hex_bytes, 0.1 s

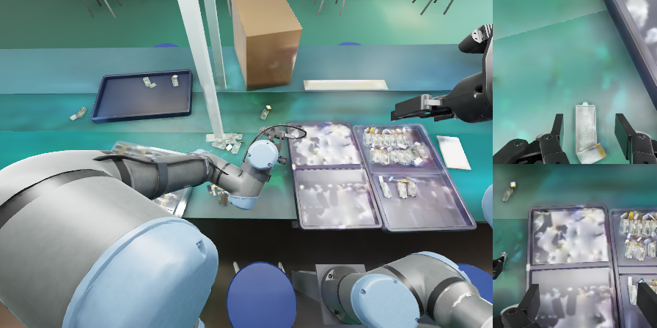R 361 348 290, 0 89 46, 100 1 -1, 88. L 81 703 389, 15 87 47, 95 0 -31, 50. Camera 766, -1 89 45, 100 1 0

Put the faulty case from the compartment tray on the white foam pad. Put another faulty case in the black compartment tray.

80080080080080080000080A7A97E78008008006D4
